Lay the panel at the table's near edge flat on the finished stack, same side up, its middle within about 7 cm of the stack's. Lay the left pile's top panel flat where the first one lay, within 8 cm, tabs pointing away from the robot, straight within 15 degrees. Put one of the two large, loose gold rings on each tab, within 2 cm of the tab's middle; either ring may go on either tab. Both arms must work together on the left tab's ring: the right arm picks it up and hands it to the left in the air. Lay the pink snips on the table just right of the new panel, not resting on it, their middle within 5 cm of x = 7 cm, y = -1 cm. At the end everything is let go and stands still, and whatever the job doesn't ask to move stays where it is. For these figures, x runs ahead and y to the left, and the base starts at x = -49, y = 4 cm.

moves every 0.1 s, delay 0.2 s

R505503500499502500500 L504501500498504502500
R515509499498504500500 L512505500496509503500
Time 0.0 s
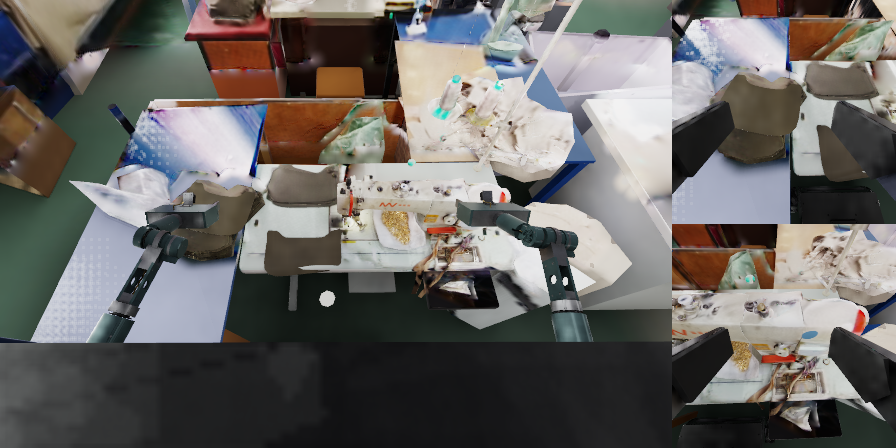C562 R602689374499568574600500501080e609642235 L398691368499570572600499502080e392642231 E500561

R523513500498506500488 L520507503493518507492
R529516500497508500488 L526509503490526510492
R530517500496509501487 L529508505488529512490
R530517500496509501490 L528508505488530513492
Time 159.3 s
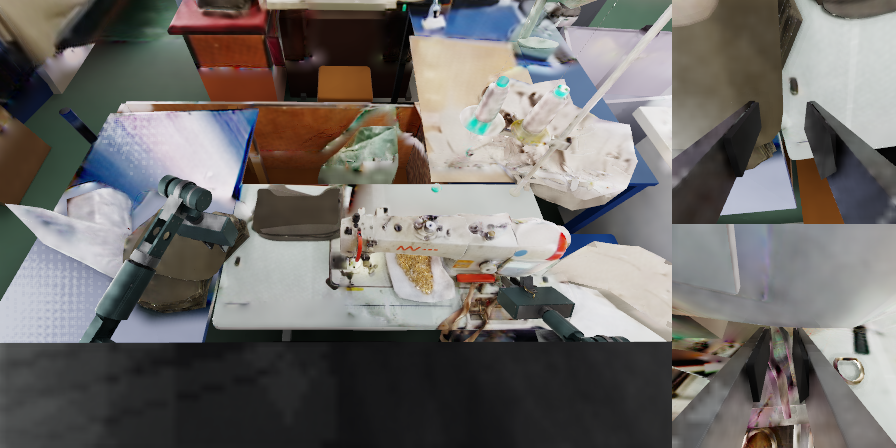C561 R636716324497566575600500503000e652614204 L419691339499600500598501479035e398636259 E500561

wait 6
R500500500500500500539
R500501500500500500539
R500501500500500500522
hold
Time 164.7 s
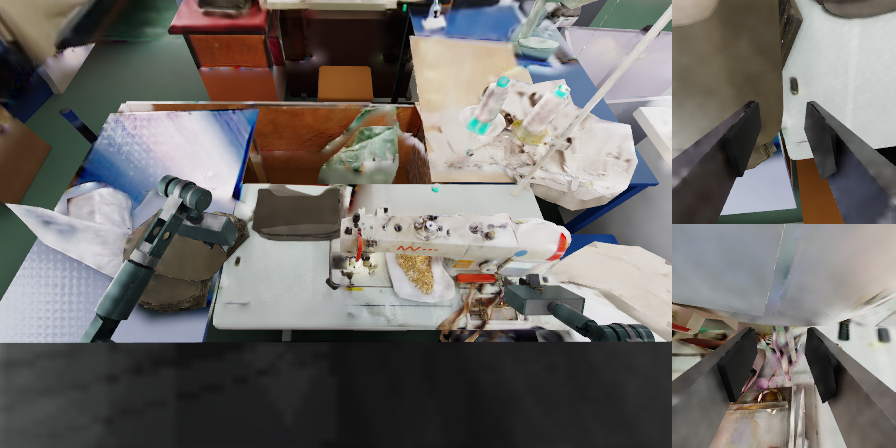C561 R636708319499577564600500502040e651612198 L419691339499600500598501479035e398636259 E500561

R500498499
R501500500
hold
hold
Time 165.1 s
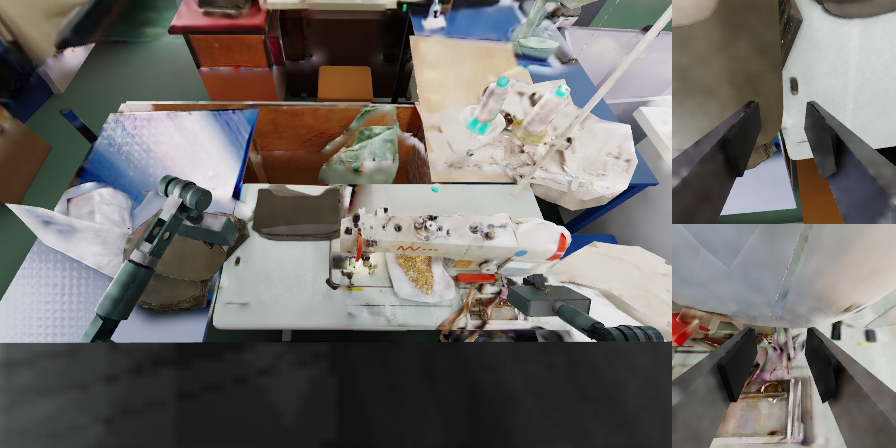C561 R636706319499577564600500502040e651611197 L419691339499600500598501479035e398636259 E500561

hold
R500505501504499500500
R501510502509499500500
R501519503509499500500
R501523506508499500500
R500519507504499500500
R500513508
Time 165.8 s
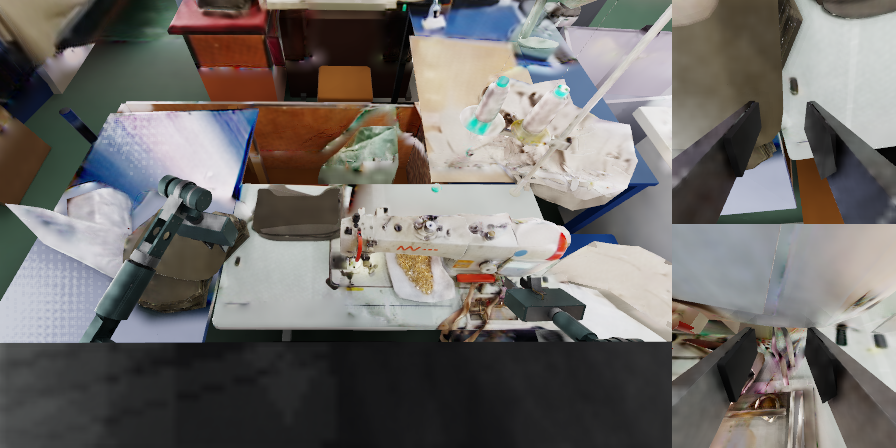C561 R636712321498567574600501503040e652611199 L419691339499600500598501479035e398636259 E500561

R500509507
R500507506
R500504503500500500461
R500501501500500500461
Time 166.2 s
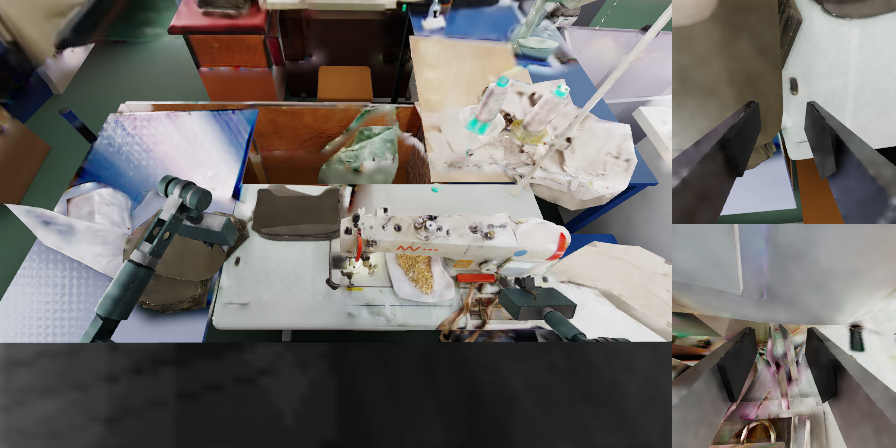C561 R636716323497567575600500503040e653613203 L419691339499600500598501479035e398636259 E500561

R501498501500500500480
R499500498
R502499499
hold
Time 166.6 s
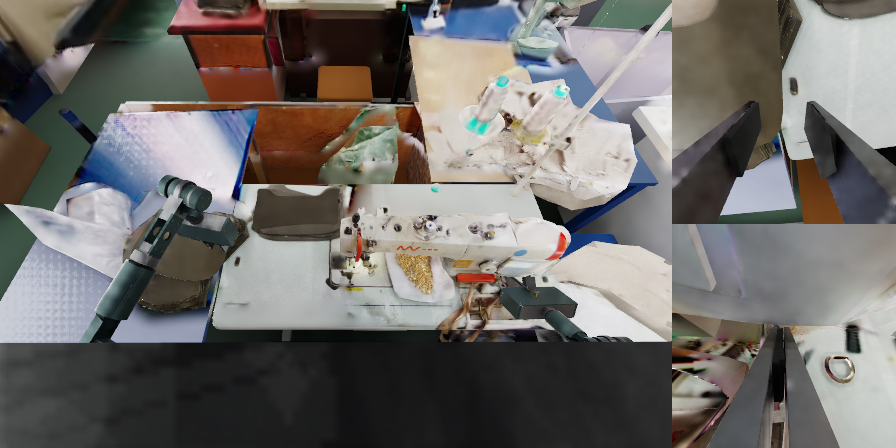C561 R637716324497567574600500503000e654613204 L419691339499600500598501479035e398636259 E500561

hold
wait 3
R500500500500500500539
R499500500500500500539
R500500501500500500522
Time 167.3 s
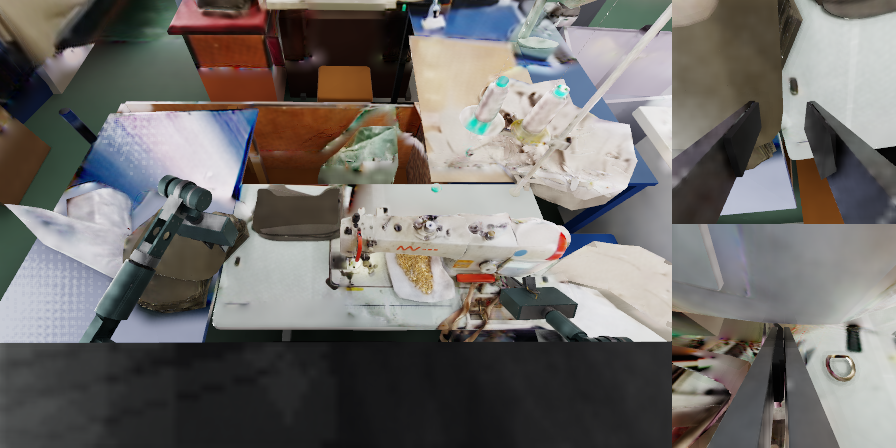C561 R637716323497567574600500504009e654613204 L419691339499600500598501479035e398636259 E500561

hold
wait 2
R499495497
R499490494
R499482488
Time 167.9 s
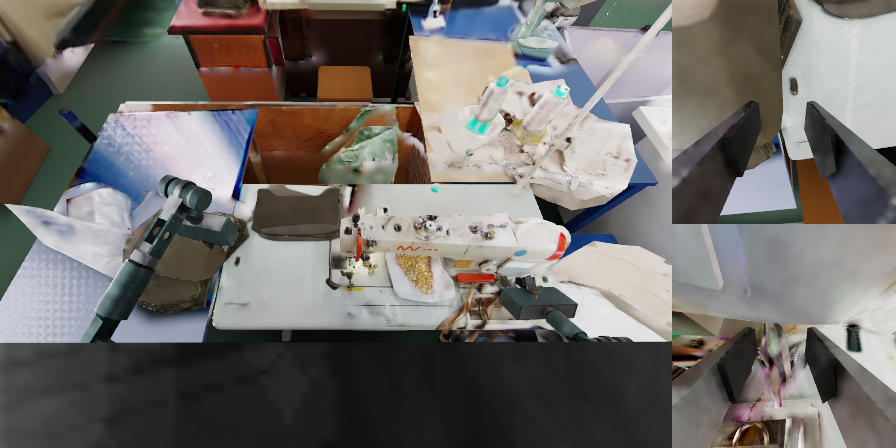C561 R637715323497567574600500504040e654612202 L419691339499600500598501479035e398636259 E500561

R498475484
R499480487501500500500
R499487490
R499495494
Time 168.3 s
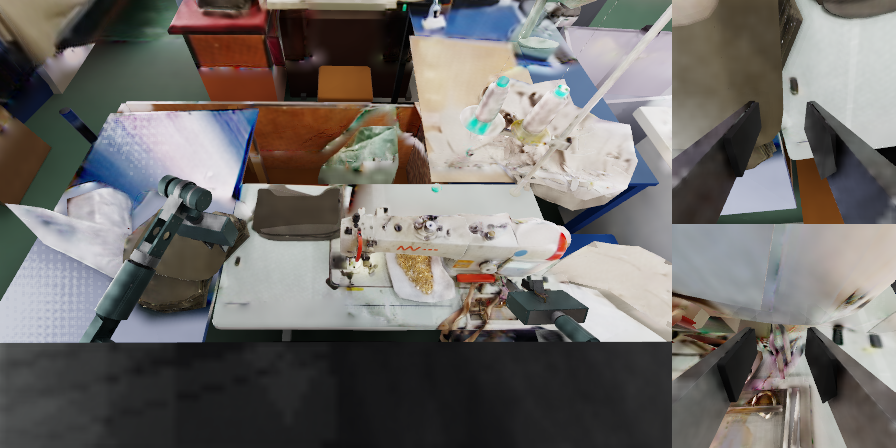C561 R636707318497566575600500504040e653609196 L419691339499600500598501479035e398636259 E500561

hold
hold
hold
R500505505
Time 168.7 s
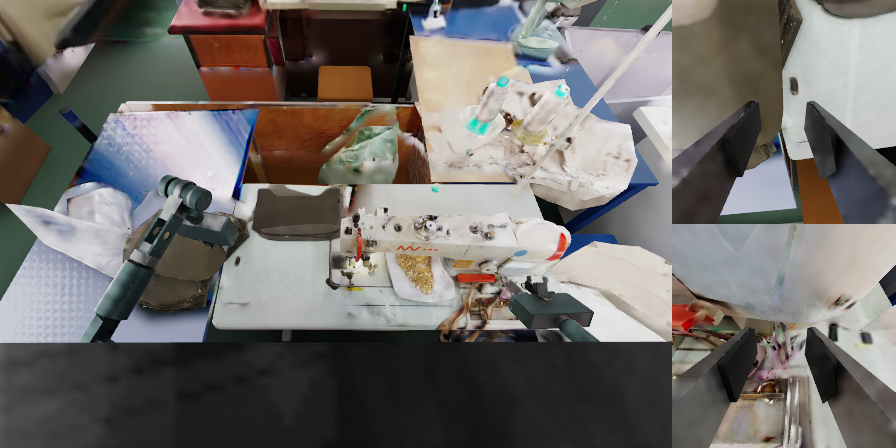C561 R636705316497566575600500504040e653608194 L419691339499600500598501479035e398636259 E500561

R500510508499501501500
R499517513
R499522516
R499518514
R499512511e496510512
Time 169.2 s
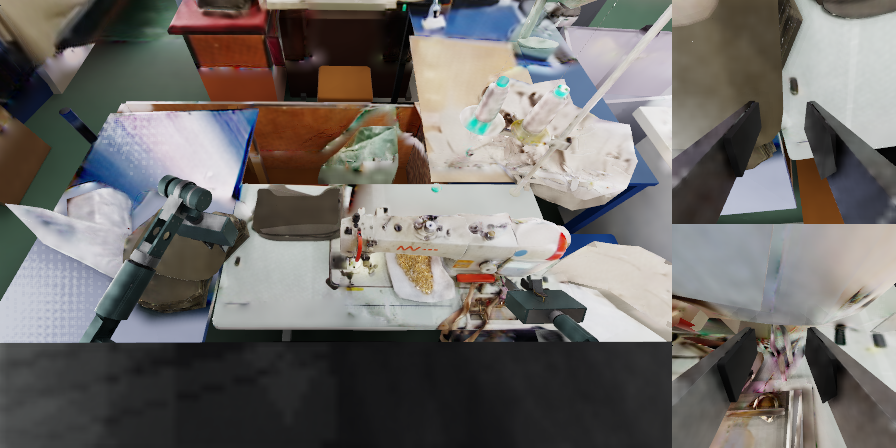C561 R636712321497567574600502502040e653611199 L419691339499600500598501479035e398636259 E500561

R499509508
R500507506
R500503503500500500461
R500501501500500500461
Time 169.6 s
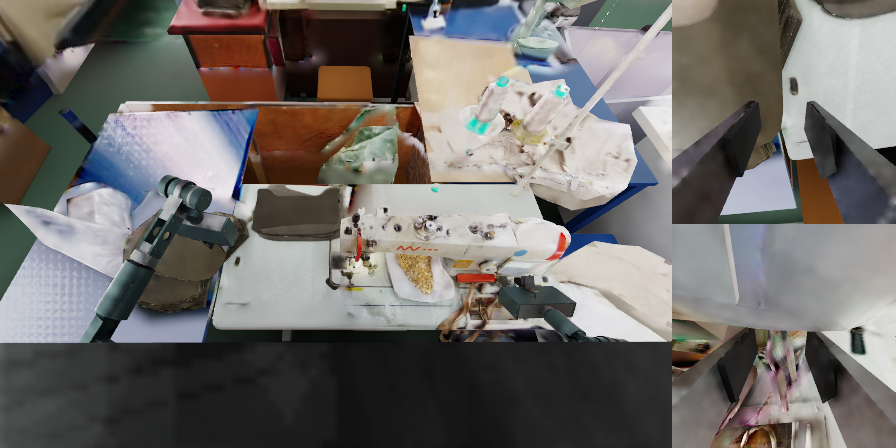C561 R636716324497567574600501503040e652614203 L419691339499600500598501479035e398636259 E500561

R500501500500500500482
hold
hold
hold
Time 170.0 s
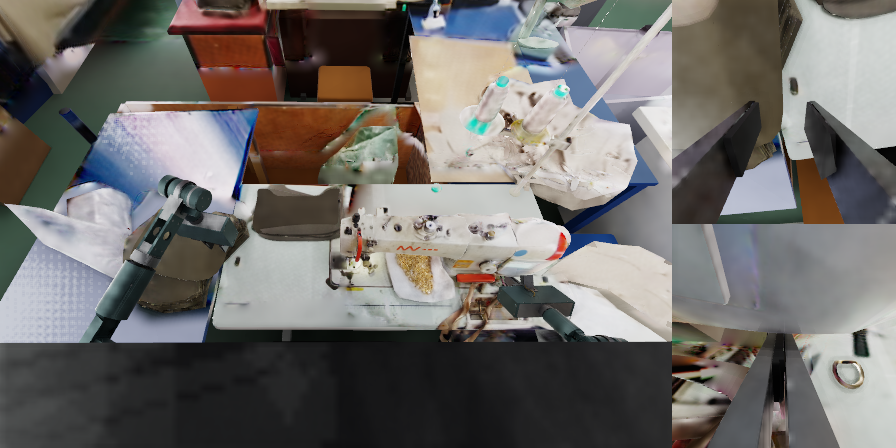C561 R636716325497567574600501503000e652615204 L419691339499600500598501479035e398636259 E500561

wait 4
R499500500500500500539e496502498
R499500500500500500539e496502498
R500500500500500500522
hold
hold
hold
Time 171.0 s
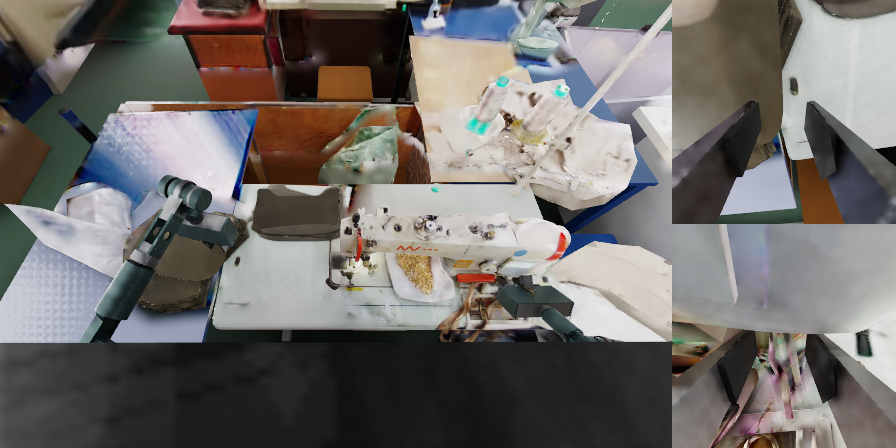C561 R636716325497567574600502502040e651615203 L419691339499600500598501479035e398636259 E500561

R500495497
R500490494
R501481487500501499500
R500473482
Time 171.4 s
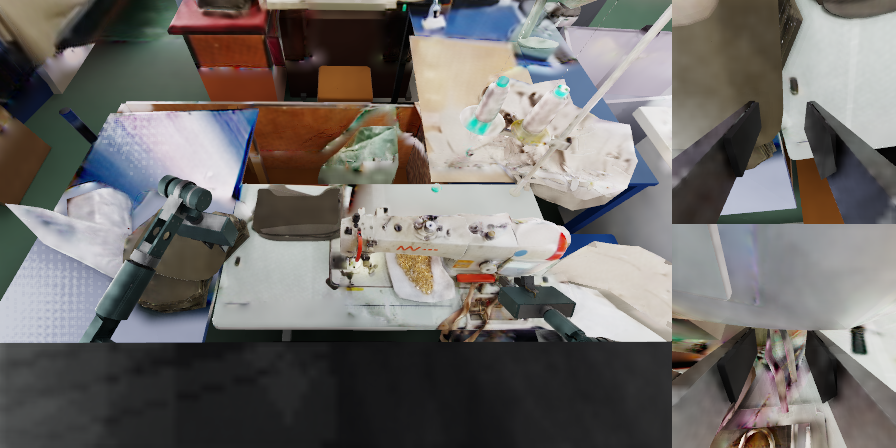C561 R636715324497567574600501503040e651614202 L419691339499600500598501479035e398636259 E500561

R500479484e500487479
R501486490e504489489
R500494495
R500498499
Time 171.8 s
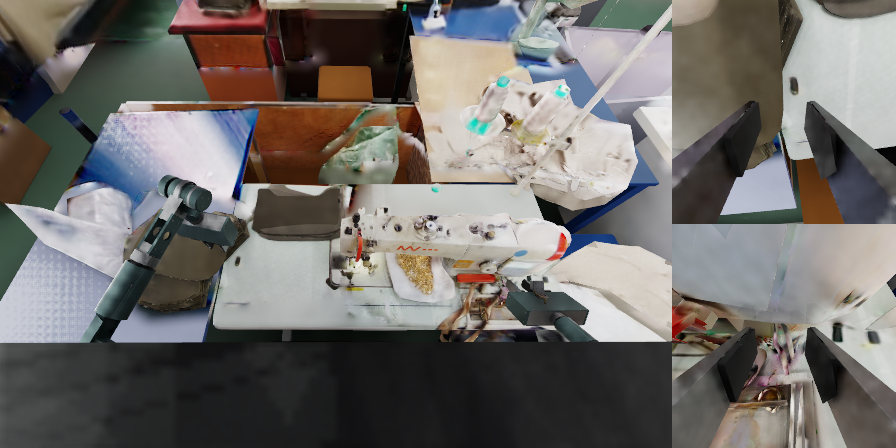C561 R636707318499567574600501501040e649611193 L419691339499600500598501479035e398636259 E500561

hold
hold
hold
hold
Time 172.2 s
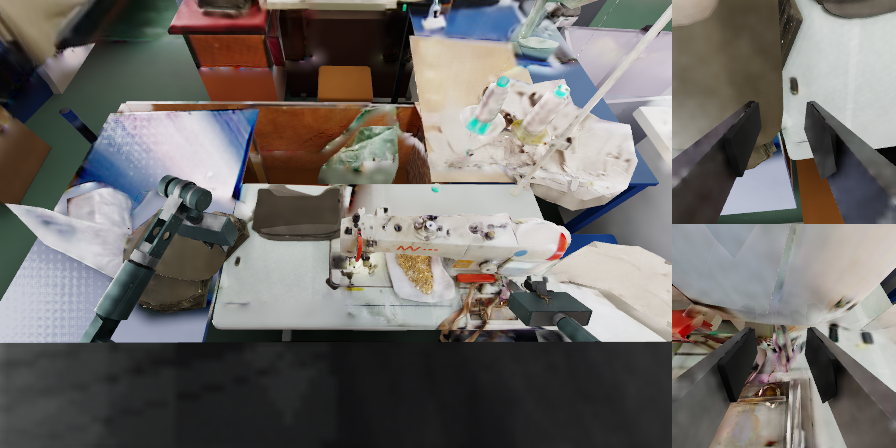C561 R636706317499567574600501501040e649610192 L419691339499600500598501479035e398636259 E500561

R500506503501499499500
R500511506
R499518511
R499522515
R499518513
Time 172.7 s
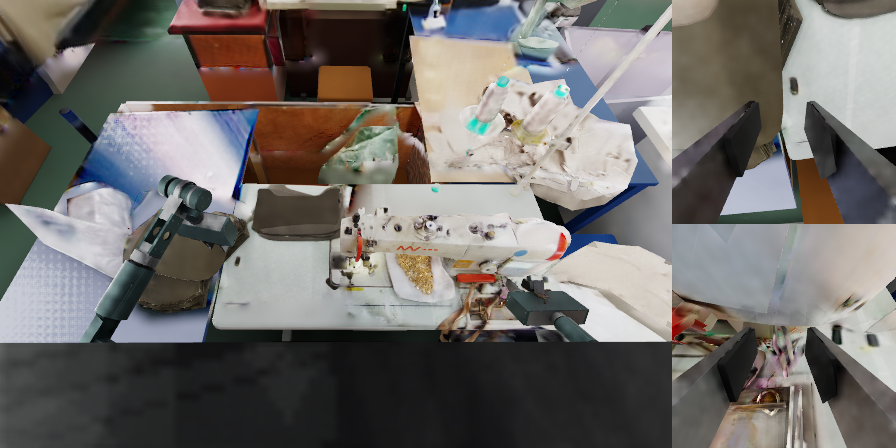C561 R636709320498566575600500502040e650611195 L419691339499600500598501479035e398636259 E500561

R500500500
R500500500
R500504500
R500503502
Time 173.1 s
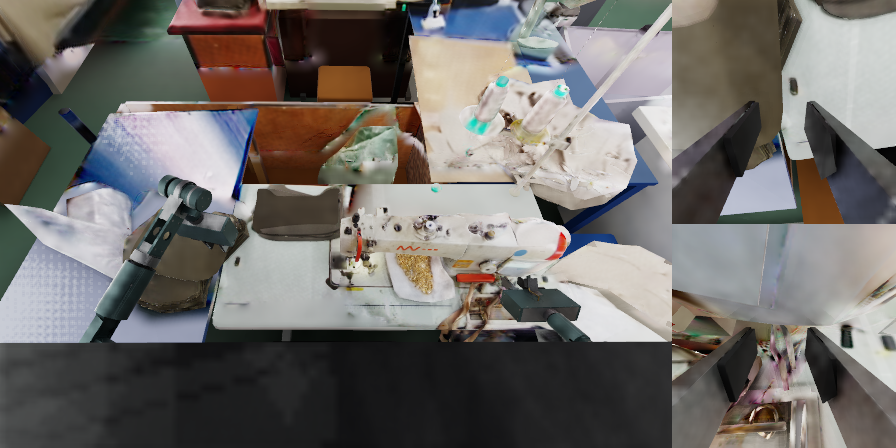C561 R636712321498566575600500502040e650613198 L419691339499600500598501479035e398636259 E500561

hold
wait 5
R499493496
R500485493500500501500
R501483491
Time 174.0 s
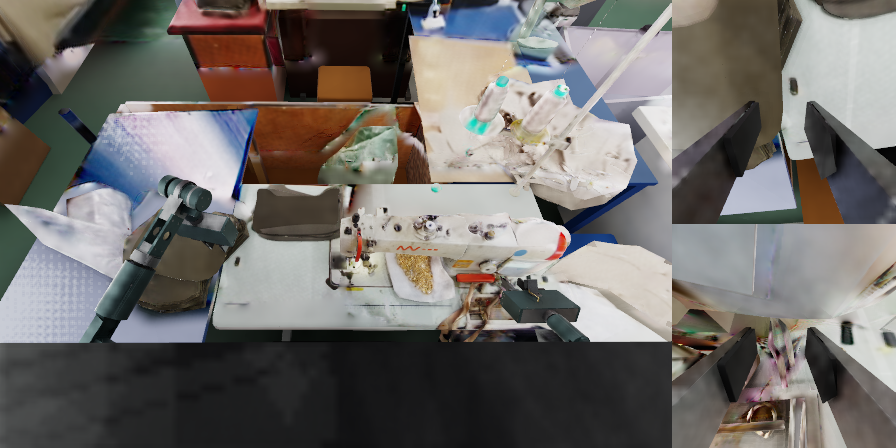C561 R636712321498566575600500503040e650612197 L419691339499600500598501479035e398636259 E500561

R501483491
R500490494
R500497498
hold
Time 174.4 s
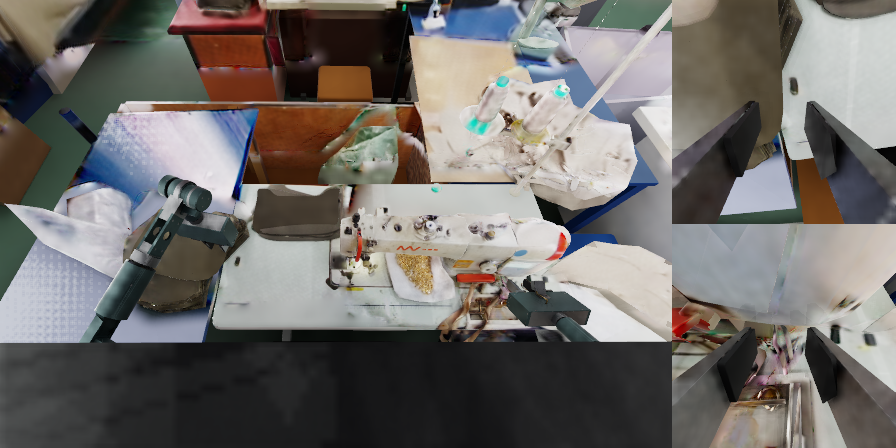C561 R636706318498566575600500503040e650609193 L419691339499600500598501479035e398636259 E500561

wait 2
R500506503
R500511507499500501500
R500517511
R500521515
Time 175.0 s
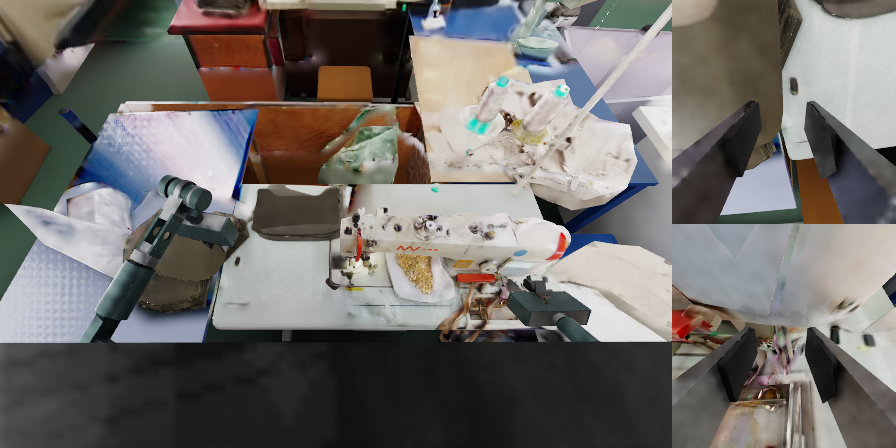C561 R636707318498566575600501502040e650610194 L419691339499600500598501479035e398636259 E500561

R499518513
R499513510e497509512
R499509506
R500507505
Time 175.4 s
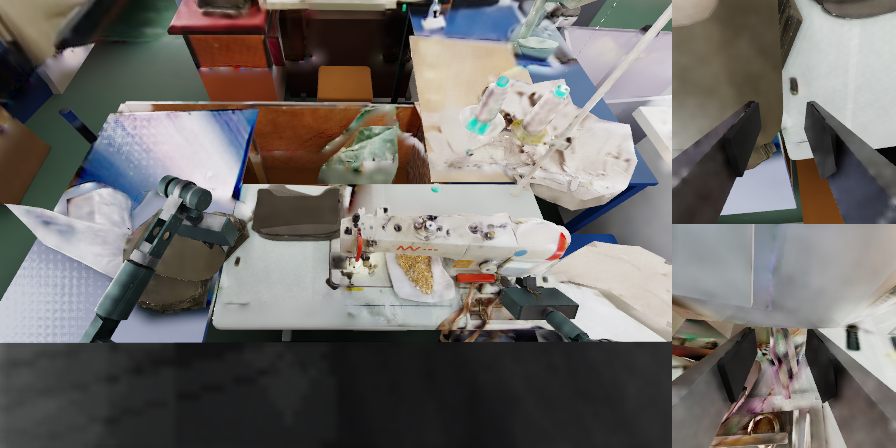C561 R636715324497567574600501503040e651614201 L419691339499600500598501479035e398636259 E500561

R500503503500500500461
R500501501500500500461
R500500501500500500482
R497501499
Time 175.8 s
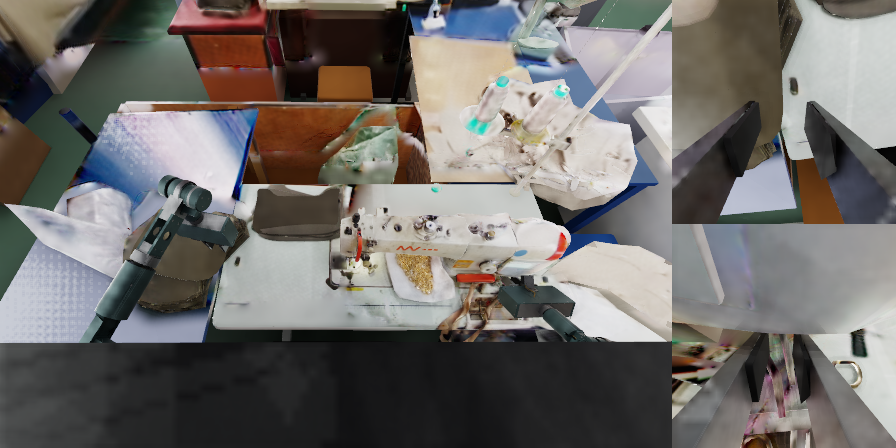C561 R637716325498566575600500502010e651615203 L419691339499600500598501479035e398636259 E500561

hold
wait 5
R500500500500500500539e496502498
R500500500500500500539e496502498
R500501500500501500522
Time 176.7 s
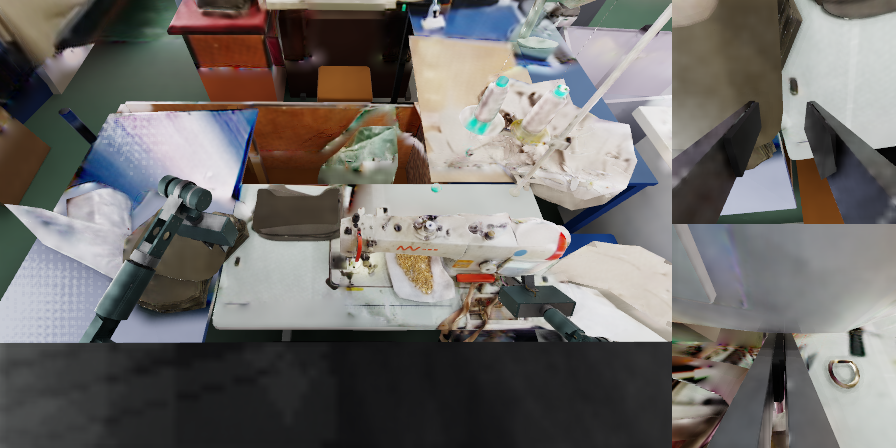C561 R637716325497567575600501503018e651615203 L419691339499600500598501479035e398636259 E500561

hold
Re502499501
Re503499502
R500495498
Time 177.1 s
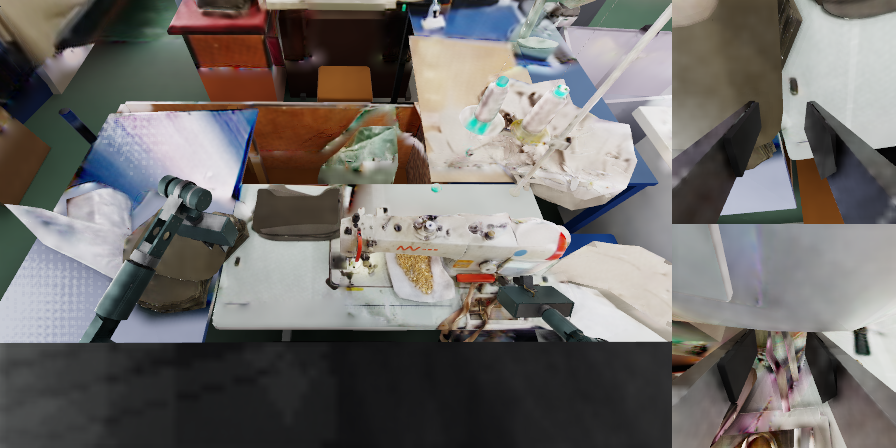C561 R636717324498567574600502501040e650615202 L419691339499600500598501479035e398636259 E500561

R499490494
R499481488
R500474483
R501479485500500498500
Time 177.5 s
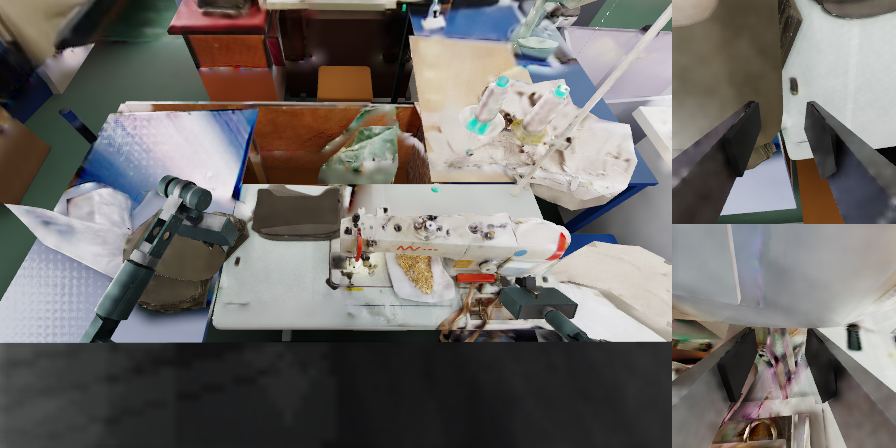C561 R636712322498567574600502501040e649614198 L419691339499600500598501479035e398636259 E500561

R501487490
R500494495
R500499498
R500500500
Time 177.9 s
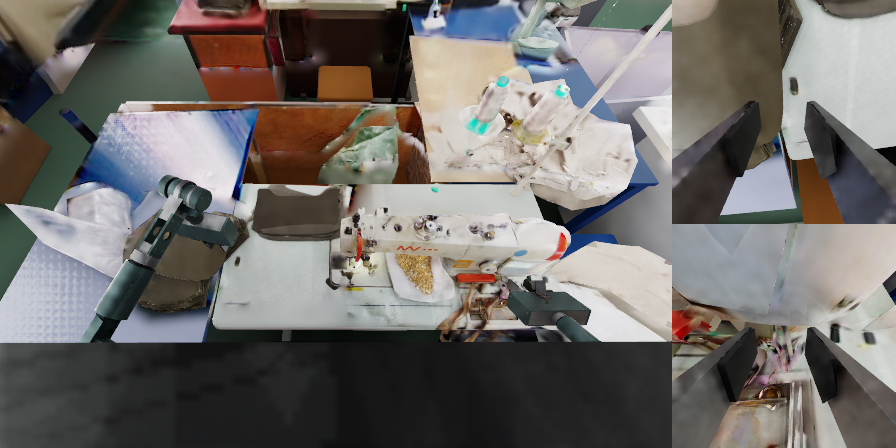C561 R636706317498567574600501501040e647611191 L419691339499600500598501479035e398636259 E500561

hold
hold
hold
hold
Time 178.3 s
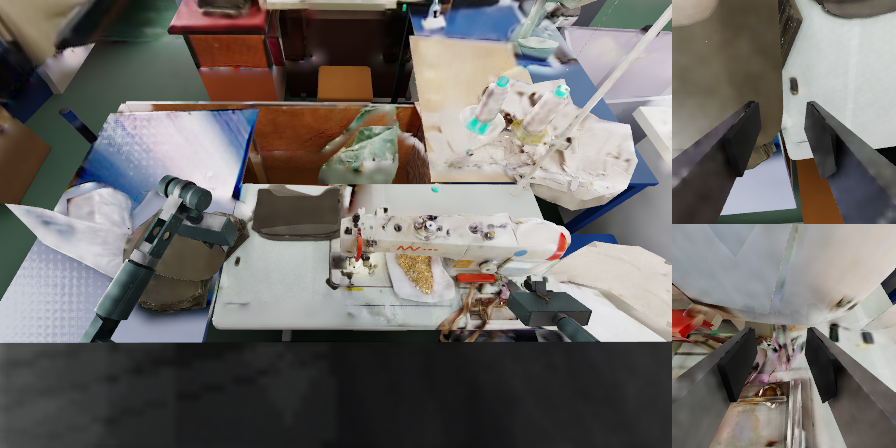C561 R636706317499567574600500501040e647611191 L419691339499600500598501479035e398636259 E500561

R500500493
R500500486
R500503475500498500500
R501506468
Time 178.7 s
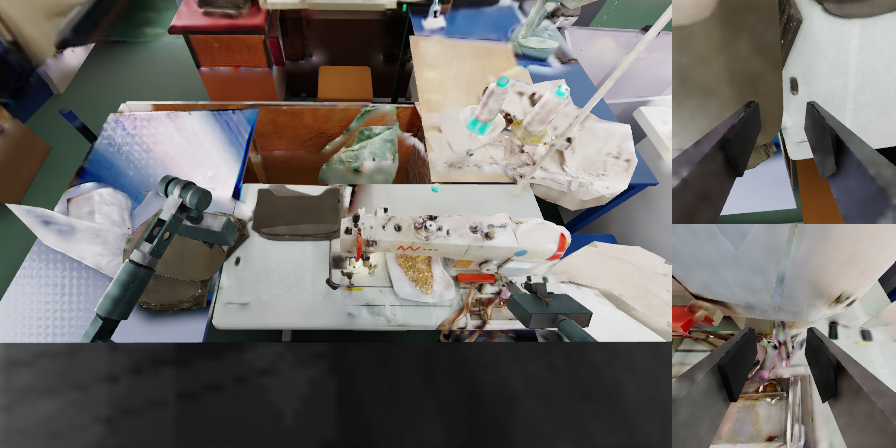C561 R636706314499567574600500501040e649608190 L419691339499600500598501479035e398636259 E500561

R501513483499493499500
R500517503499490499500
R500510522500493499500
R500503532
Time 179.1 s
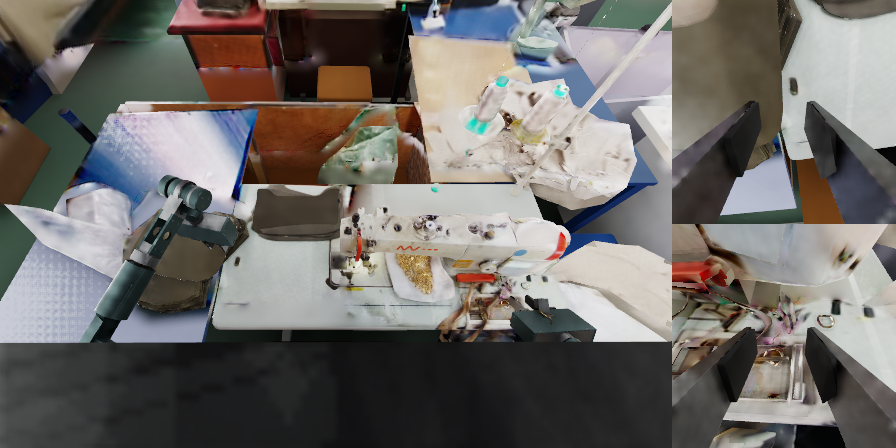C561 R636709309493566574600500510040e657603193 L419691339499600500598501479035e398636259 E500561

R499503534
R499507531
R499510521
R499511514
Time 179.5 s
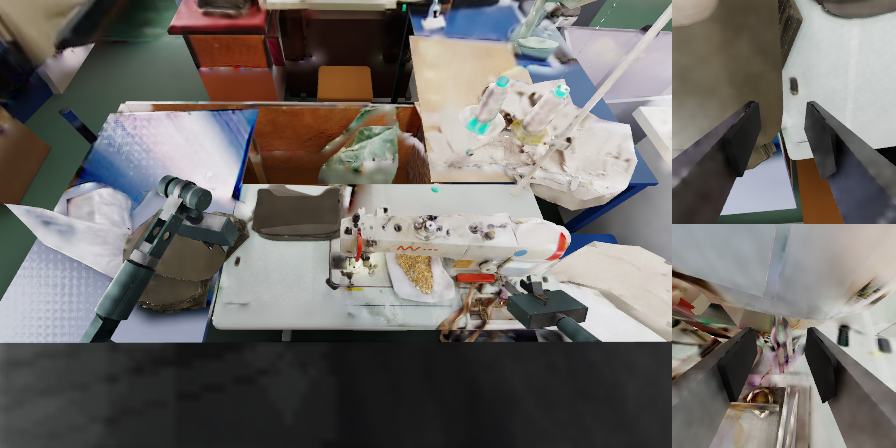C561 R636711320492567574599499512040e661605204 L419691339499600500598501479035e398636259 E500561

R498510509
R499507507
R499504503500500500461
R500501501500500500461
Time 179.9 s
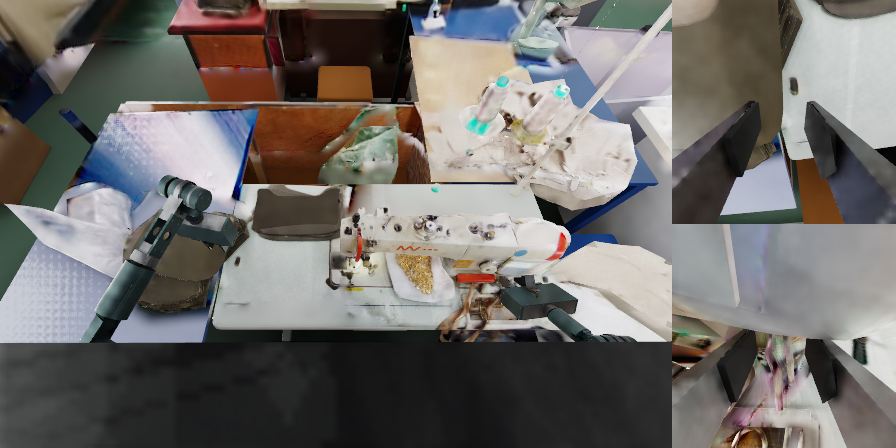C561 R636716325492566574599499512040e661609210 L419691339499600500598501479035e398636259 E500561

R500500500500500500483
hold
hold
hold
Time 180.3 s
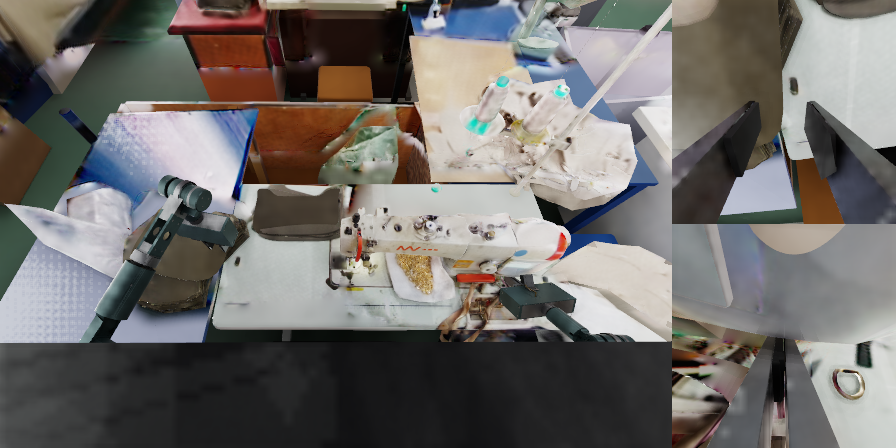C561 R636716325492566574599499512000e661609211 L419691339499600500598501479035e398636259 E500561

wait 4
R500500500500500500539
R500500500500500500539
R500500500500500500522
hold
hold
hold
